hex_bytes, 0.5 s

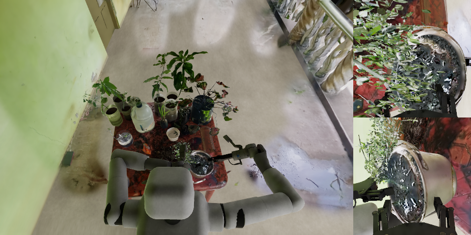R 226 1094 418, -87 49 -4, 47 86 20, 72. L 107 1104 384, 38 85 38, 90 -43 5, 72. Camera 1263, 0 82 57, 100 0 0

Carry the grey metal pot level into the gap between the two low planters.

81B7CD85E7FB8018160008287AD7DA7F37E580D000
